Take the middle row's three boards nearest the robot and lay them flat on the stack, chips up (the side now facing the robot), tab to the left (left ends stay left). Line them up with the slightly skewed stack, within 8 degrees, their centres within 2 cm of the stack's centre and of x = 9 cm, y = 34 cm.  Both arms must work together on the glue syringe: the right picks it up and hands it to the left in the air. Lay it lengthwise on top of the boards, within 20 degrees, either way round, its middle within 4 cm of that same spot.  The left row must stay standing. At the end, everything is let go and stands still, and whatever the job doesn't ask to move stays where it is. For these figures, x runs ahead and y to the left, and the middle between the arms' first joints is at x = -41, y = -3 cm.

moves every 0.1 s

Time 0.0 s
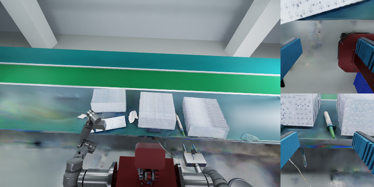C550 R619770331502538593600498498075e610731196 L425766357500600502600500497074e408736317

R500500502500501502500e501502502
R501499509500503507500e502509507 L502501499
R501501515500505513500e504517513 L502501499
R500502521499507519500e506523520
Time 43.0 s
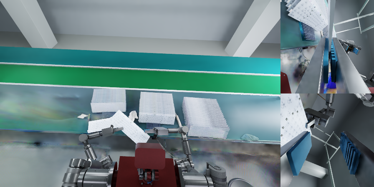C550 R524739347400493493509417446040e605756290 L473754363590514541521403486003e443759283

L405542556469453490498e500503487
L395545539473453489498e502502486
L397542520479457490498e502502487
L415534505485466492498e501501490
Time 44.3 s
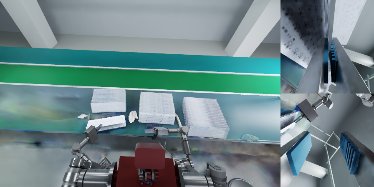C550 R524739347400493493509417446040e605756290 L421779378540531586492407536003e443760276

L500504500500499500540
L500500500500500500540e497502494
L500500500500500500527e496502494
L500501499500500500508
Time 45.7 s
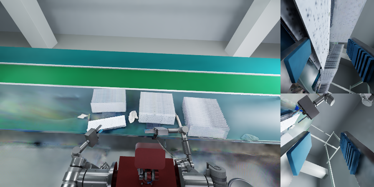C550 R524739347400493493509417446040e605756290 L423779372540530587492407536049e444761268

L502501492
L503486488508500502500
L504472484516500504500
L502485490509500502500
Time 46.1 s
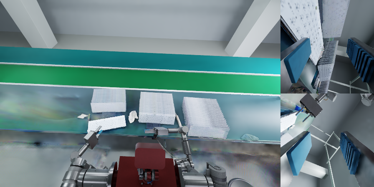C550 R524739347400493493509417446040e605756290 L424773367539520590495403523049e446761262

L501498497e498500491
Le497501494
hold
hold
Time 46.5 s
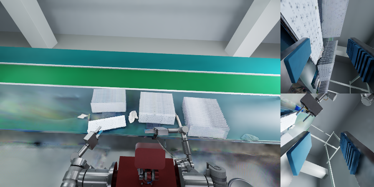C550 R524739347400493493509417446040e605756290 L424773367539519590495403523049e445761260

hold
R501502501501501499500e500500500
R507509503503503496500e502502496
R514518506505506492500e504504492
R522527510507509489500e505506487
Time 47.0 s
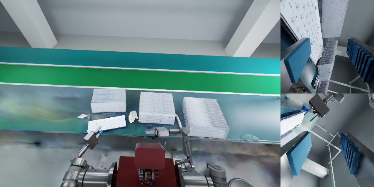C550 R528745349400502499499420441040e606757287 L424773367539519590495403523049e445761260

R531533513508511486500e506507483
R541538516508514483500e507508480
R551540517508517481500e508509476
R561539517507519479500e508508474
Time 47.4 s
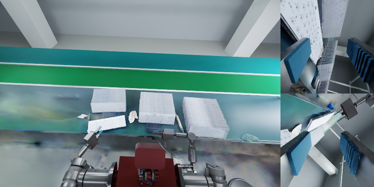C550 R544759354405524520469430436040e609760279 L424773367539519590495403523049e445761260

R570536515507520477500e508507475
R577532511506520477500e509506475
R580527506504520478500e509504476
R579520501503519480500e508503477
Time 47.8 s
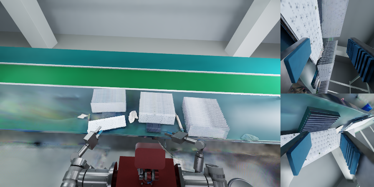C550 R577773359429551549430453446040e612763268 L424773367539519590495403523049e445761260

R573513497502517482500e506502480
R562508494502514485500e505501484
R547504493501511489500e504501487
R527502495500507494500e502500493
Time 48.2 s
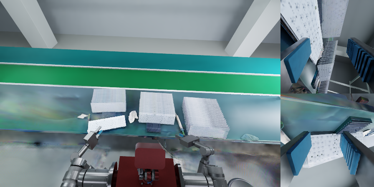C550 R604777356454563563411472463040e614764261 L424773367539519590495403523049e445761260

R509501499500502498500e501500497
hold
hold
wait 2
R505503501500502499500e498500498
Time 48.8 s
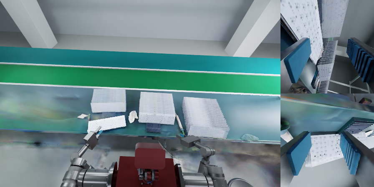C550 R607777356457564564410475465041e614764260 L424773367539519590495403523049e445761260

R517510505501506495500e494500495
R529518507501510490500e489501492
R537523506500512487500e486500490
R539523503500511486500e486500490
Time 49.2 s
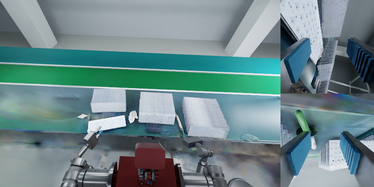C550 R620785358478569569403490479041e610764257 L424773367539519590495403523049e445761260

R534518500500509487500e487500491
R521511499499505491500e492500495
R507504499499502497500e497500498
hold
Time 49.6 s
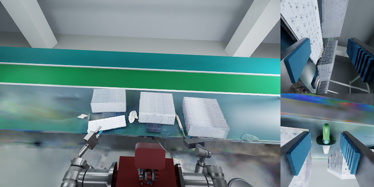C550 R628789357490571569401500486041e607764255 L424773367539519590495403523049e445761260

hold
hold
hold
R499503505500500500486
R498506511500500500486
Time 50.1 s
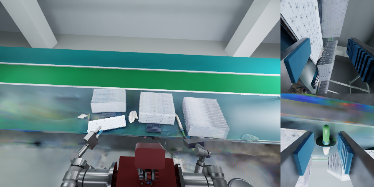C550 R628790358490572569401500486032e607764255 L424773367539519590495403523049e445761260

R498506512500501500495
R498505512e506500502
R498506512e509500502
R499504509
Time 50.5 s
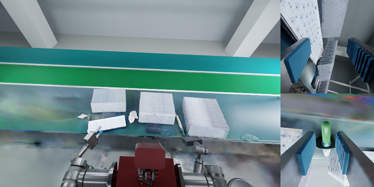C550 R627793363491571569401500487028e608764257 L424773367539519590495403523049e445761260

R499505508
R499509509
R498510510
R499506507e506500499
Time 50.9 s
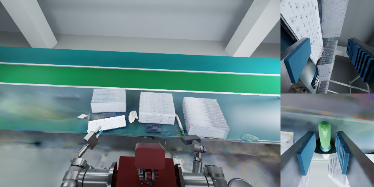C550 R626796367490571569401500487028e608764259 L424773367539519590495403523049e445761260

R500502503501500500473e507500497
R500500501501500500473
R500500499500500500490
R500500500500500500490
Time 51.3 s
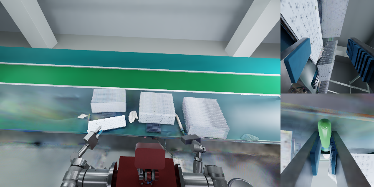C550 R627796368491571570401500487011e610764259 L424773367539519590495403523049e445761260

R500501500500500500490
R500488500
R500476500
R500464501
R500455502
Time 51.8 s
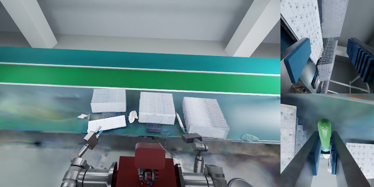C550 R626788367490571569401499487011e611763263 L424773367539519590495403523049e445761260

R500452505
R501452507
R497453512
R492455516
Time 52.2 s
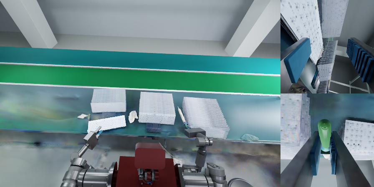C550 R626767371491572569401500487011e616760279 L424773367539519590495403523049e445761260

R495474510
R500493503
hold
hold
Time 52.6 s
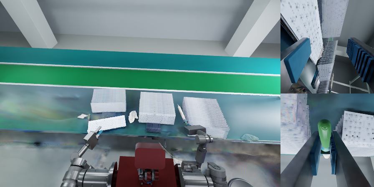C550 R624760374491571570401500487011e617757286 L424773367539519590495403523049e445761260

hold
hold
R496499502e499499502
R484498507500497499490e497498504
R468496514501492497490e495497507
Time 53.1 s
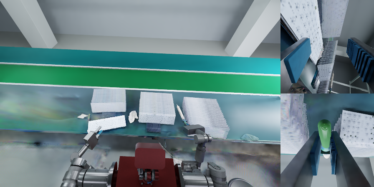C550 R620759376490571570401502484011e616757288 L424773367539519590495403523049e445761260

R454494519502489496490e492495510
R440493520503487495490e489494512
R429492519504485494490e486493514
R421492517504483492490e485491516
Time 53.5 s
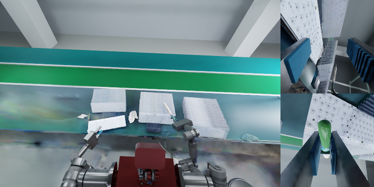C550 R593757385481569569408511463011e612754293 L424773367539519590495403523049e445761260

R414492513505482491490e484488518
R410493507506481490490e482488517
R410496500507481489490e481487516
R412498494508482489490e480486515
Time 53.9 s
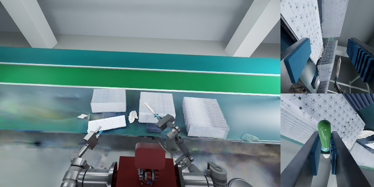C550 R559755388473568569422527443011e605749300 L424773367539519590495403523049e445761260

R419501489508483488490e480486514
R426503486508483488490e480486512
R434506484508485489490e482487510
R445507484508487490490e484488508
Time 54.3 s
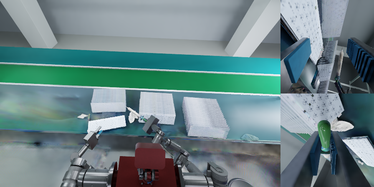C550 R526756383467565569445546430011e597743305 L424773367539519590495403523049e445761260

R456508486508489491490e486489506
R465507488506491492490e488491505
R476505491505494494490e491493504
R487503495503497497490e496496502
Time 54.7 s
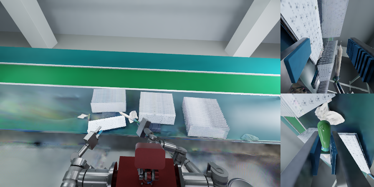C550 R510760378466562570462559429011e592739308 L424773367539519590495403523049e445761260

R495502498e499499500
hold
hold
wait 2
L504499503500501499500e500500502
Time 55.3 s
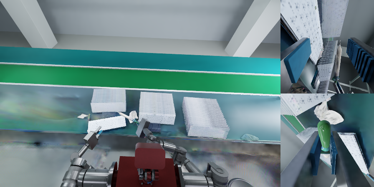C550 R509760378466562570463560429011e591739308 L425773367539519590495403523049e445761261

L514496510499504496500e497501509
L529491519498509493500e494501517
L543486525498514492500e491501525
L552483528496517492500e490500532
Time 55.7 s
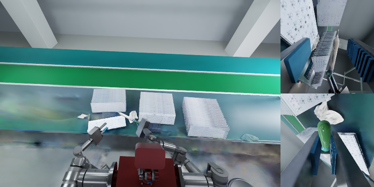C550 R509760378466562570463560429011e591739308 L439768375555518582488405528049e443761269

L559480528493519493500e488498538
L563478525492521496500e487495542
L562478520490521499500e486491546
L558480515488520503500e486487547
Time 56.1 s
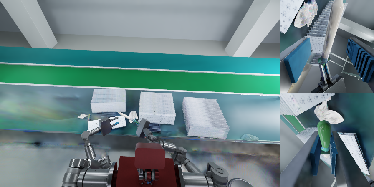C550 R509760378466562570463560429011e591739308 L466759384578525558495411546049e438758287

L550483510487518508500e485483548
L539486506487515512500e486479546
L528490505487511515500e487477543
L517494505488506517500e488475539
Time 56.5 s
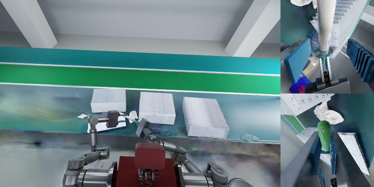C550 R509760378465562570463560429011e591739308 L482755386579550534521424562049e432749306

L508495505491503517500e490476533
L501496505493501516500e492477528
L496496505494499514500e493480522
L495496505496498511500e495484516
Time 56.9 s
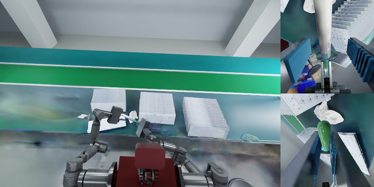C550 R509760378465562570463560429011e591739308 L482753388566570528536438569049e429740317

L496498504499498507500e497491508
L498499501e499497502
hold
hold
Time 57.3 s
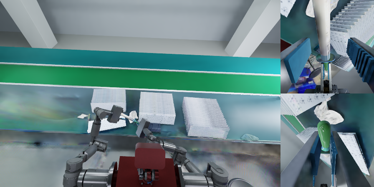C550 R509760378465562570463560429011e591739308 L482752389563573528538440570049e429738319

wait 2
L507510504e503502498
L521527510e510506495
L523531509e512507494
L511515503e506504497
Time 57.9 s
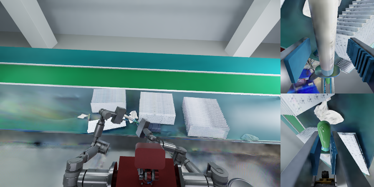C550 R509760378465562570463560429011e591739308 L488762391562573528538440571049e432740317

L502503500
hold
hold
hold
L500500500500500500460
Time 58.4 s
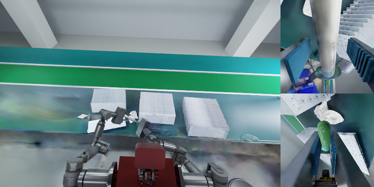C550 R509760378465562570463560429011e591739308 L489763391562573528538440571049e432741317

L500500500500500500460
L500500500500501500474
L500499500500501500476
L500499500500500500476
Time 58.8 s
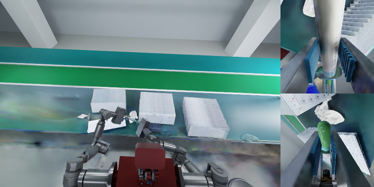C550 R509760378466562571462560429011e591739308 L489763391562573528539441571025e432741317

L500500500500500500476
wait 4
R500500500500500500540
R500500500500500500540
R500500500500500501523
hold
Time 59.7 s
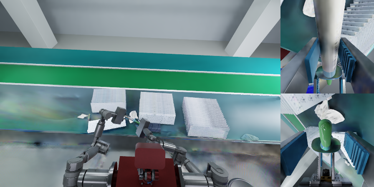C550 R509759378465562571463560429051e591739308 L488763391562573528539441570025e432741317

hold
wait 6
L490505504498497501490e499499501
L464515512491489504490e495494505
L434526516484479507490e491489509
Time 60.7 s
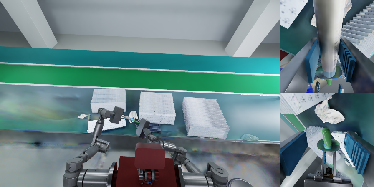C550 R509759378465561571462560429052e591739308 L482765394558576528535446577025e431739318

L413530512479472509490e487485511
L406530501475469508490e486482513
L413525489474470505490e487480513
L429519479476473503490e488482511
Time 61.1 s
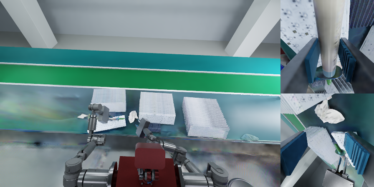C550 R509759378465561571462560429052e591739308 L440780394535592516494485599025e425731324

L450511478481479501490e490486508
L473505485489488500490e494491505
L490501495496496500490e498496502
hold
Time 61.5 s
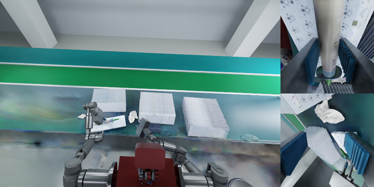C550 R509759378465561571462560429052e591739308 L429782389533594508479500598025e423728326

hold
hold
hold
L500505500
L500510500
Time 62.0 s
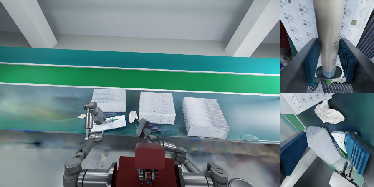C550 R509759378465561571462560429052e591739308 L429783390533594508478499598025e423728326

L500508500
L500506499
L500503500500500500524
L500501500500500500524
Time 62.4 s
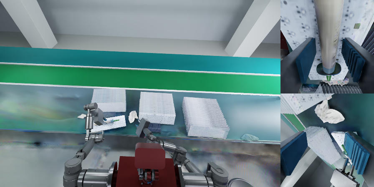C550 R509759378465561571462560429052e591739308 L429785390533594508478499598035e423729325

L500501500500500500512
hold
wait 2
L500486500
L500472500
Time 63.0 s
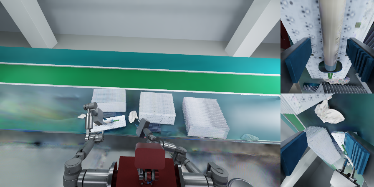C550 R509759378465561571462560429052e591739308 L429782389533594507479500598048e423728326

L501459497
L502452492
L504453485
L506455478
